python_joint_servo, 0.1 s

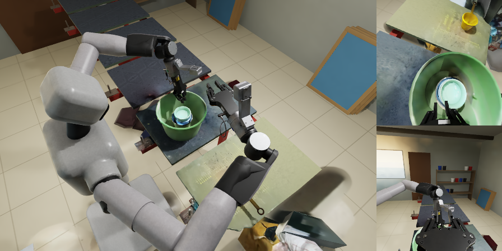R joints 118 66 -108 -86 104 6 62, 450 -129 462, 14 99 7, 99 -14 0, 24. L joints -113 43 112 -85 -69 51 -53, 481 113 156, 5 -44 -90, -91 -39 14, 18. Camera 64 -540 992, 33 49 -81, 83 -56 1
right.servo_j([2.063, 1.159, -1.877, -1.495, 1.819, 0.113, 1.083])
right.gripper.move(0.024)
left.servo_j([-1.965, 0.752, 1.955, -1.480, -1.204, 0.898, -0.919])
left.gripper.move(0.018)

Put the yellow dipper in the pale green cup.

left.servo_j([-2.045, 0.914, 1.937, -1.579, -1.198, 0.913, -0.908])
left.gripper.move(0.022)
